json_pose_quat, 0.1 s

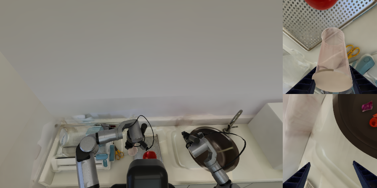R 454 -342 100, 62 -3 -78, -71 -44 -55, 86. L 402 82 159, 12 14 -98, -84 55 -3, 61. Camera -86 -21 1191, 69 1 -72, -2 -100 -3
{"right": {"position": [0.454, -0.342, 0.100], "rotation": [0.161, -0.799, 0.502, -0.289], "gripper": 0.086}, "left": {"position": [0.402, 0.082, 0.159], "rotation": [0.088, -0.476, 0.875, 0.031], "gripper": 0.061}}

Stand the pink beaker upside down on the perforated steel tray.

{"right": {"position": [0.456, -0.346, 0.099], "rotation": [0.159, -0.801, 0.498, -0.291]}, "left": {"position": [0.401, 0.083, 0.157], "rotation": [0.092, -0.469, 0.877, 0.037], "gripper": 0.054}}
